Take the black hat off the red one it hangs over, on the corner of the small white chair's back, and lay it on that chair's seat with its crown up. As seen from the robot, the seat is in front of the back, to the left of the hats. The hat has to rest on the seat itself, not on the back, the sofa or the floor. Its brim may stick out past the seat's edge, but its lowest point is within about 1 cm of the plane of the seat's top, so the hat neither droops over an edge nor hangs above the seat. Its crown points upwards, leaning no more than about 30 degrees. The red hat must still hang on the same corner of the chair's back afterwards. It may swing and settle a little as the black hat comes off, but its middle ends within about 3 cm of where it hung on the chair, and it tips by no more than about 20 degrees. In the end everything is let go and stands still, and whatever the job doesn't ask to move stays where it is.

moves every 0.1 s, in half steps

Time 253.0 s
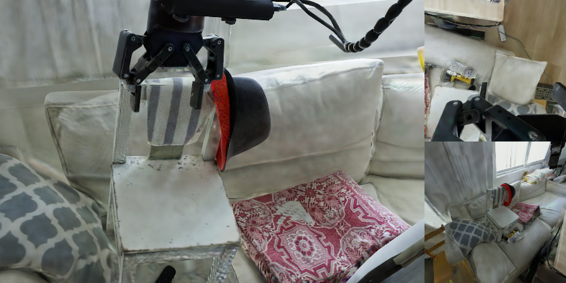C539 R485609393485594470414473457089e567528319

R512510520502500504494
R526518539504502507494
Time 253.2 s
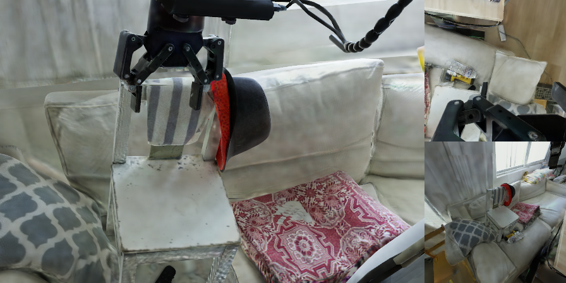C539 R485609394485594470414473457087e567528319

R541530561507502513489
R551538574510502515493
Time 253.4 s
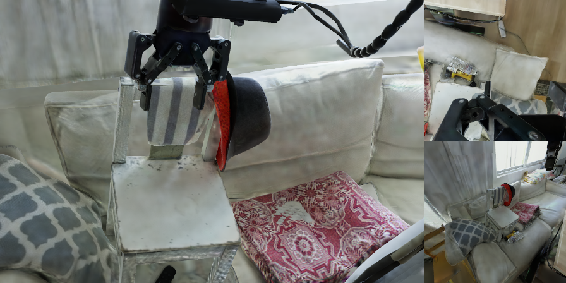C539 R488611399482594472414471458078e567528320

R555542578510502515500
R539530554507500513500
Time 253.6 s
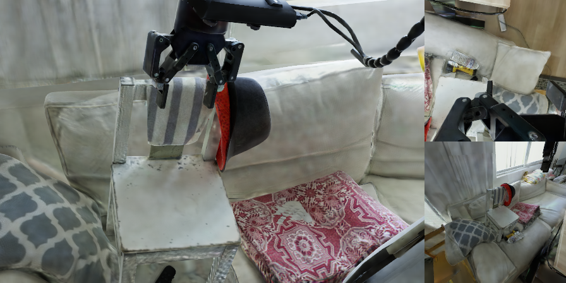C539 R491613403479594474415469458076e567527320

R538530553507500513494
R537530557509500514494
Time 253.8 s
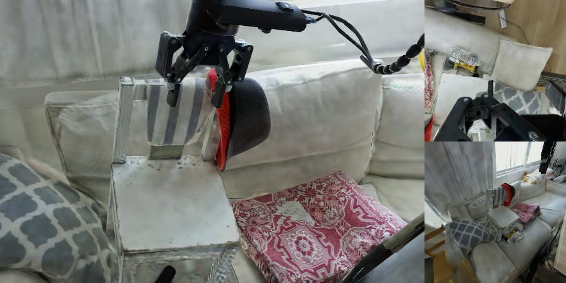C539 R494615407477594475415468458073e567527321

R543536568512502517500
R534528552507502515500
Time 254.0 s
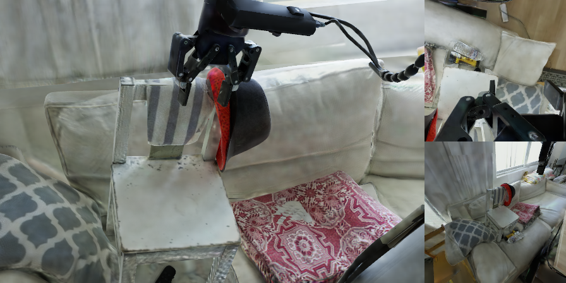C539 R498618413473594479416467457069e567527322

R532530553507502515494
R532530559509502520494
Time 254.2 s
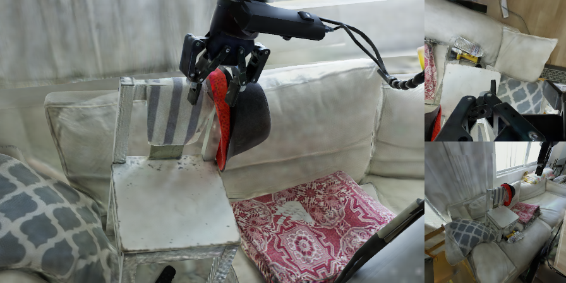C539 R500620416471594480417465457067e567527323

R537534569510502521500
R528526552509502517500
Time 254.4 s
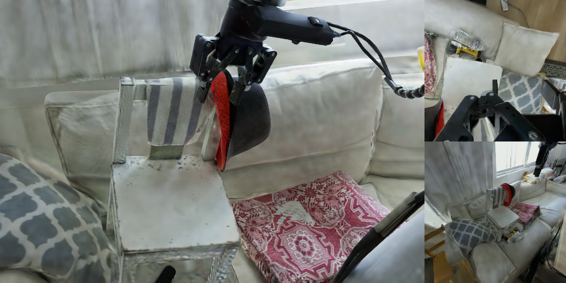C539 R504623422467593483418462457063e567527325

R531530554509502517493
R530530562510502518493
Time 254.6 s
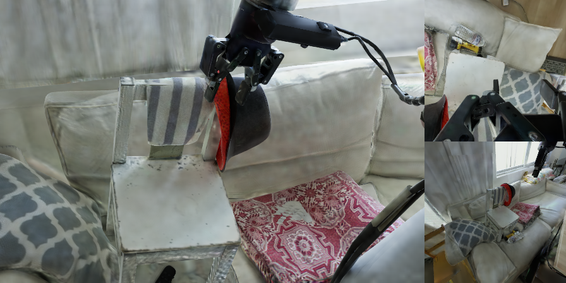C539 R506625426464592485419461457058e567527326

R535536570512502522500
R528528555509502517500
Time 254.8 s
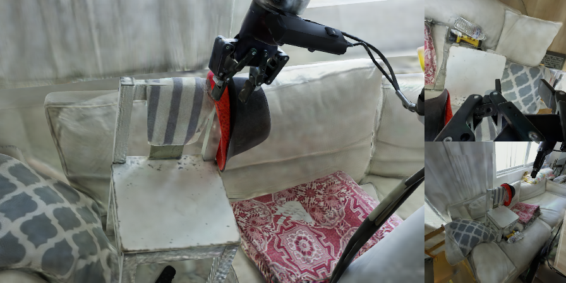C539 R508626429460591487420459456056e567527328

R532532559510502518494
R531532563512504520494
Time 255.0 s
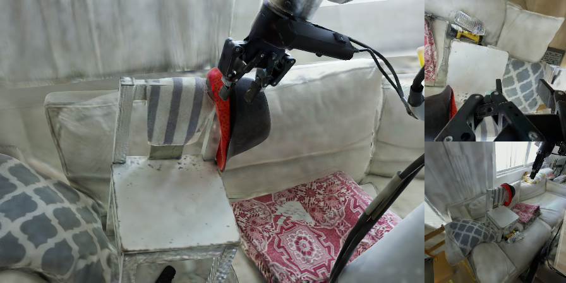C539 R511629434456589490422456456052e566527331

R537536574513504524500
R528528557510502518500
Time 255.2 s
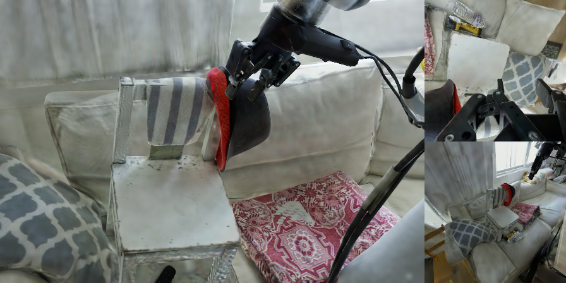C539 R514632438451587493423453456050e566527334

R531532563510502518494
R530530570515504519494
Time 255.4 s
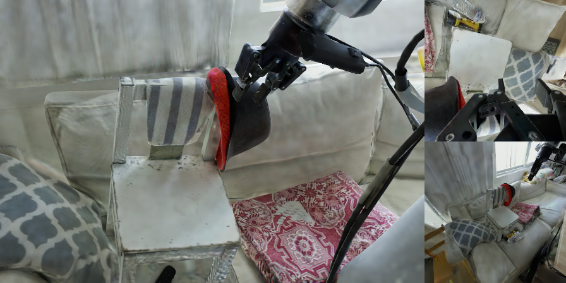C539 R516634442448585495425451455046e565527337

R533532584516504524500
R528526569513502518500
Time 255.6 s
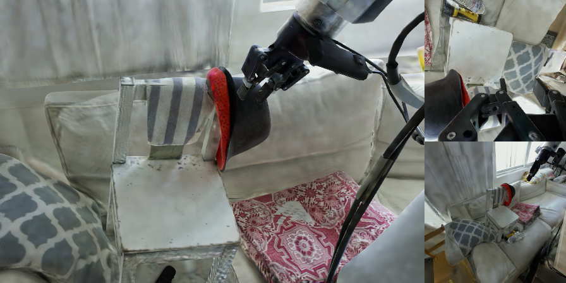C539 R519637446443582499427448455044e564528340

R531530574515502519493
R530532579516504521493
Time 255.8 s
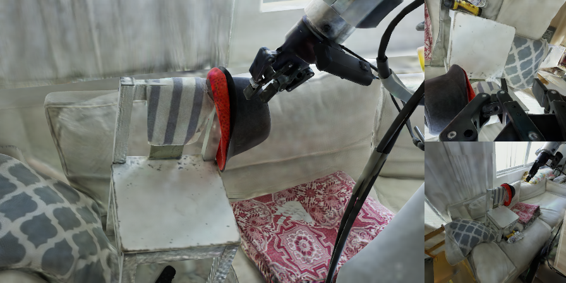C539 R521639450439579501429447454039e563528345

R534536588519504526500
R537544594522506529494
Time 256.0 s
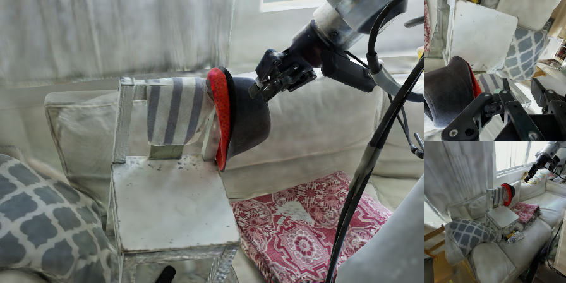C539 R523642456434575506432444453035e562530349

R539548595522504532494
R532542586519504529500
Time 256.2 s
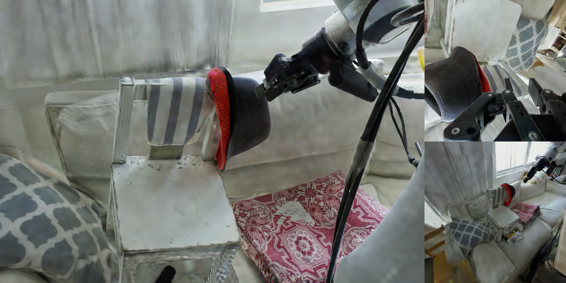C539 R526644460430571510434442452030e561531354

R527544587522504532500
R523542586525504535500
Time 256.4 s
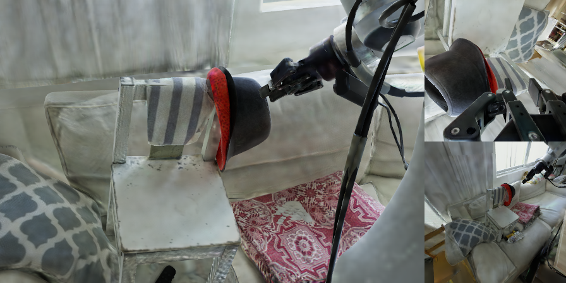C539 R528649466424563516439439450030e559534362

R516532570520502528500
R516532565522504529500
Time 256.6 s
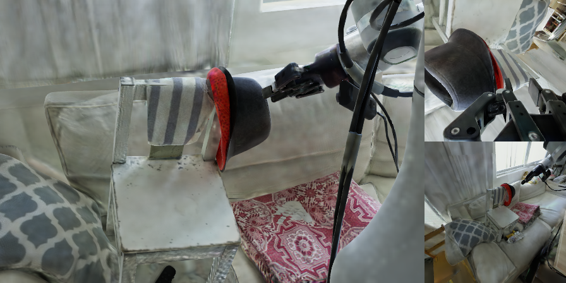C539 R530652470420556520443437448030e559537368

R507526559522504529500
R503522555522504529500
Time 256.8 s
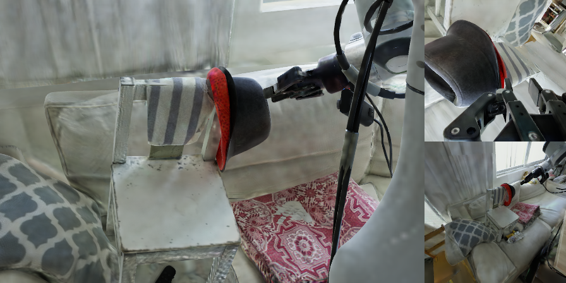C539 R530654473416550523447435446030e559540373

R501522548520504528500
R498518542519504524500
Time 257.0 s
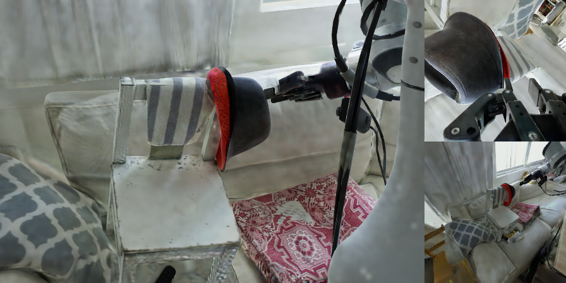C539 R531656476414543526450434444030e560543377

R497514535516502521500
R494510530512502514500
